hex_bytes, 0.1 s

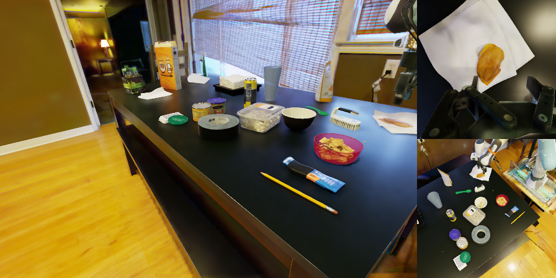R 655 234 682, 0 100 -1, -82 -1 -58, 81. Camera 324, -3 45 89, 100 6 0

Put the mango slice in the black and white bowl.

8117EB817800800800015
